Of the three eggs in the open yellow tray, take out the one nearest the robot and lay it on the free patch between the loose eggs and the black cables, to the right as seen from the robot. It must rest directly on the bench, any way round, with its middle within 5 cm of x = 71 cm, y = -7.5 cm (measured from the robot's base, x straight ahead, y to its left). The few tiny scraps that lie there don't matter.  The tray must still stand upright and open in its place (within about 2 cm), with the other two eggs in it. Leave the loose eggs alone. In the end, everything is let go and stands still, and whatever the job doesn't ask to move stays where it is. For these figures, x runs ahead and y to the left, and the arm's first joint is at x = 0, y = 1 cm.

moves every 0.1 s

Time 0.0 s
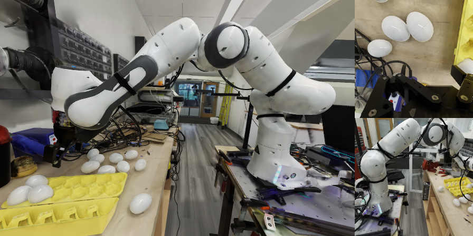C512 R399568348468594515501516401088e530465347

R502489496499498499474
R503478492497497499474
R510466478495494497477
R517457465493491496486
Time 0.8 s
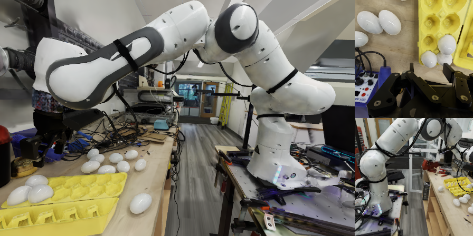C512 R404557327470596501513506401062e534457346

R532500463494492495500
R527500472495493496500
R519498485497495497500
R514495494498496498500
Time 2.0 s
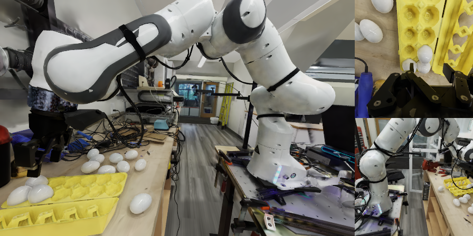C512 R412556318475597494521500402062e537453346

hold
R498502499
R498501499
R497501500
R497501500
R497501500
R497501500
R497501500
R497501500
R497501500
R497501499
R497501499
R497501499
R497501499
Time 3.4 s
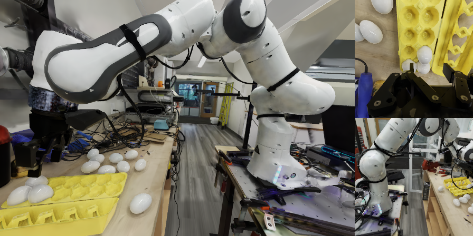C512 R412557318475597494521500402062e537452346

R498501499
hold
hold
hold
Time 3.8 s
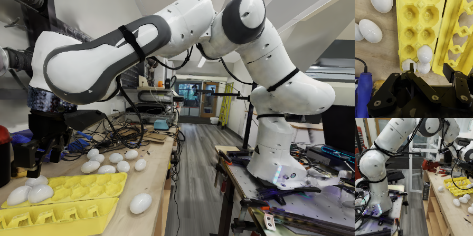C512 R412557318475597494521500402062e537453346

hold
hold
R498514498
R496527497
R495532496
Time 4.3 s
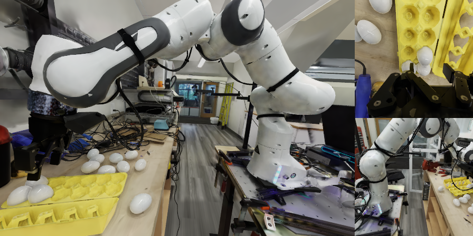C512 R412560317476597494521499402062e536455346

R493534496
R492530497
R491524497
R492516498
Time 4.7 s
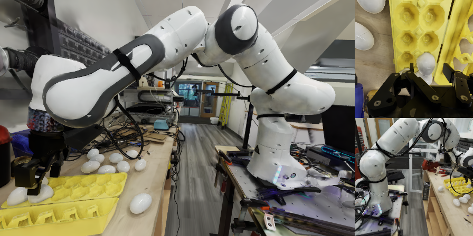C512 R411570317476597494521499402062e533460345

R493512498
R493509499
R494508499
R494509500
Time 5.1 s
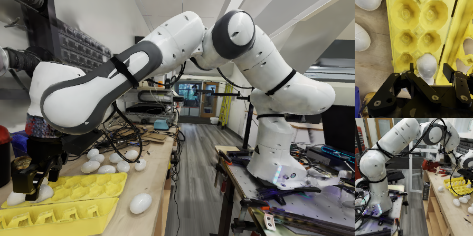C512 R410573316476597494521499402062e531463345

R495509500
R495510500
R495508500
R496506500
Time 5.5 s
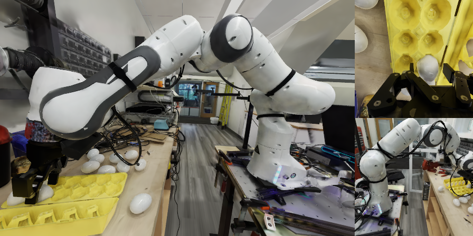C512 R409575316476597494521499402062e530465344

R496503500
R497501500
R498499500
hold
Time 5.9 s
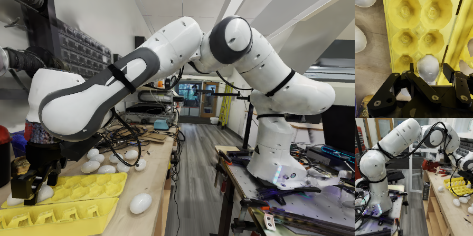C512 R408576316476597494521499402062e530466344

hold
hold
hold
R500500502501501501460
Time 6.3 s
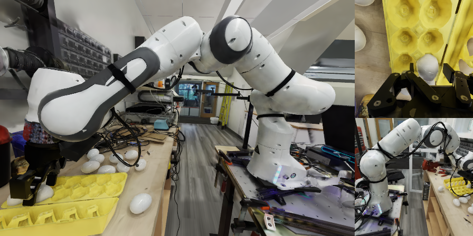C512 R408576316475597494521499402060e530466344

R500500502501501500460
R500500502501501500460
R501500501501500500460
R501500501501500500460
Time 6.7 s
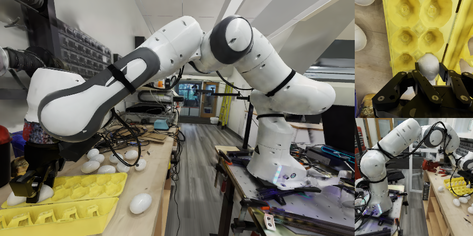C512 R408576316475597494521500402043e530466344

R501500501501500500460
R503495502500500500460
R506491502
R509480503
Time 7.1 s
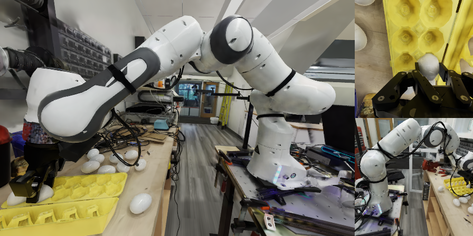C512 R408575316474597495521500402043e530465344

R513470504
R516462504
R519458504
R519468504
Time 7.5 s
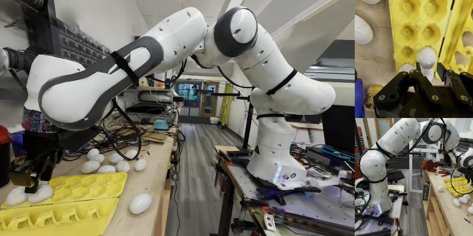C512 R408567316472596495521500402034e532461344

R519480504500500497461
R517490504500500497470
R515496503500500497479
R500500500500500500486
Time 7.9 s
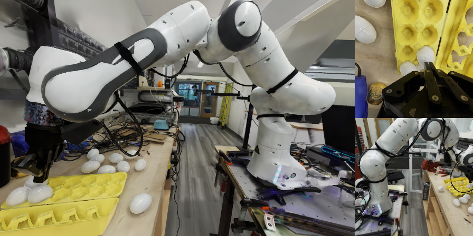C512 R410564316473596495520500402002e534458344

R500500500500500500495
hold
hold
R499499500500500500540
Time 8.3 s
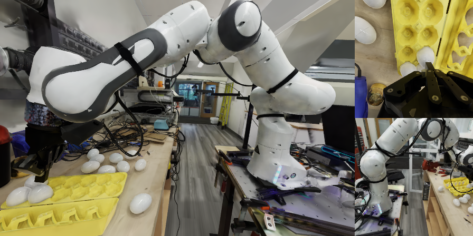C512 R410564316473596495520500402001e534458344

R499499500500500500540
R499498500500500500540
R499498500500500500540
R499498500500500500540
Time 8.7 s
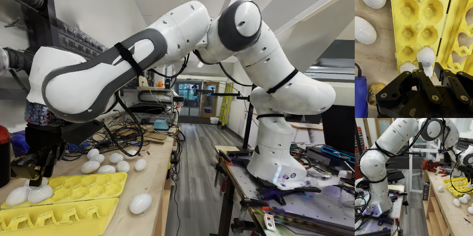C512 R410564316473596495520501402034e534458344

R499498500500500500533
R499498499500500500524
R500499500500500500515
R500500500500500500506
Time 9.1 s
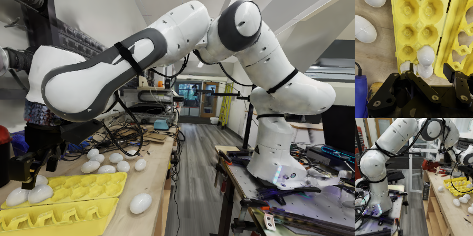C512 R409564316472596495520501402062e534458344

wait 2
R500510499
R499518499500500498500
R498524499
R497524498
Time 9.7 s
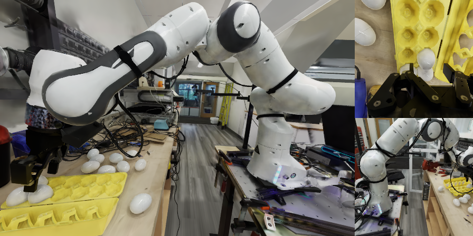C512 R410567317474596495520501402062e533459344

R495522498
R493519497
R493516497
R493515497
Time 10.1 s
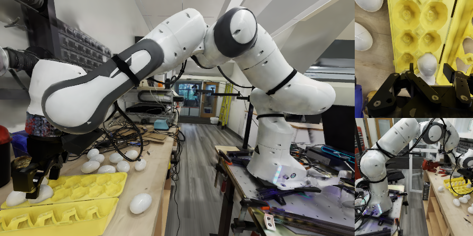C512 R410572317475597495520501402062e532462344

R493512497
R493512497
R492512497
R493512497
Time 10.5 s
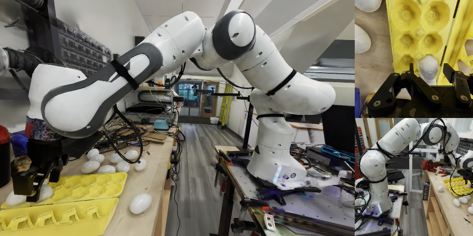C512 R410574317476597495520500402062e531463344

R493510497
R493508497
R493506497
R493505497
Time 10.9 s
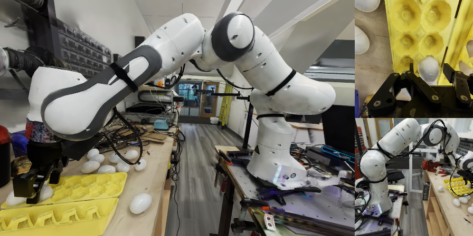C512 R410575317476597495520500402062e531464344

R493505497
R494505497
R495505497
R497504498
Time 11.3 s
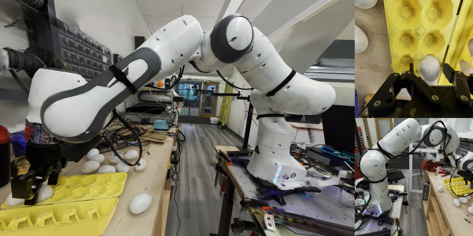C512 R408576316474597495520500402062e530466344

R498502498
hold
hold
R500498500
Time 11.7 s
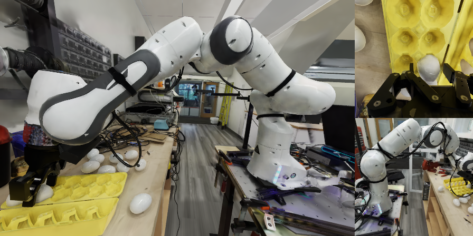C512 R408576316474596495520500402062e530466343

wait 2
R502500501
R502500501
R502500501
R502500501
R502500501
R502500501
R502500501
R502500501
R502500501
R502500501
R502500501
R502500501500500499460
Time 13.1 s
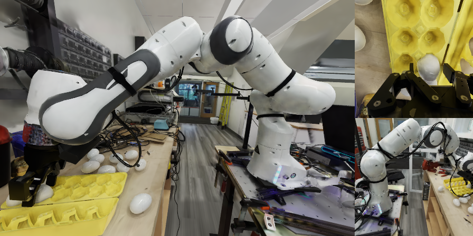C512 R408576316474596495520500402061e530466343

R502499501500500499460
R501499500500500499460
R501498500500500499460
R500498500500500499460
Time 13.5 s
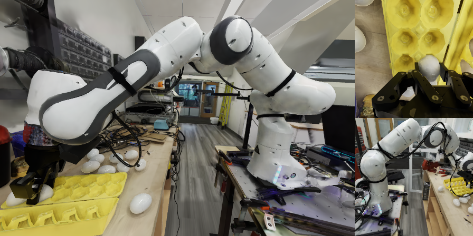C512 R408577316474597495520500402044e530466343

R500498500500500499460
R502493500500500500460
R504488501
R507478501
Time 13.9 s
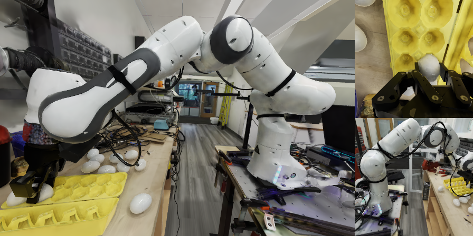C512 R408575316474597495520500402044e530465344

R512470502
R515466503
R517464503
R515474502
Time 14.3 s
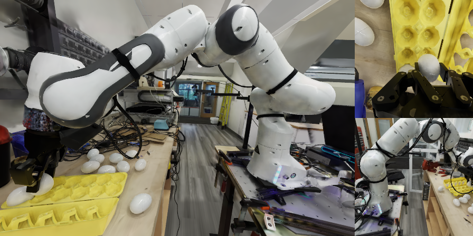C512 R410566316474596495520501402044e533460344

R512485502
R509494501
R507500500
R505502500
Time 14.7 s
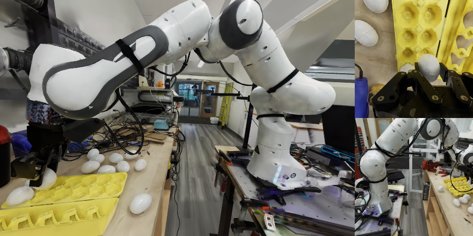C512 R411564317475597496520501402044e535456344

R504501499
R502499499
R501497499
R499497499
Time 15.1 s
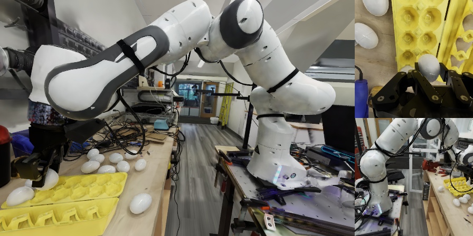C512 R413564317475597496520501402044e535456345

R499498499
hold
hold
R499501499
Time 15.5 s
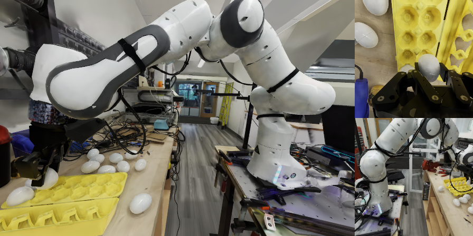C512 R412563317474597495520501402044e536455345

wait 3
R501495509
R504489517
R508484533500503496490
R514480544500504493490
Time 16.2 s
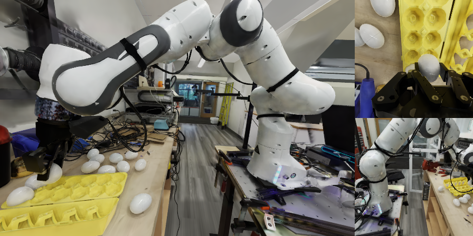C512 R412561322475597496518500402044e536454347

R520484557500506489490
R525488565500507487490
R527494570500508486490
R527497571500508485490
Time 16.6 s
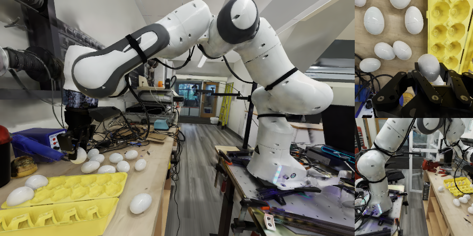C512 R418558342485599498508499400044e538450354

R527499571500508485490
R525499569500508485490
R523498568500508486490
R520497568500509486490
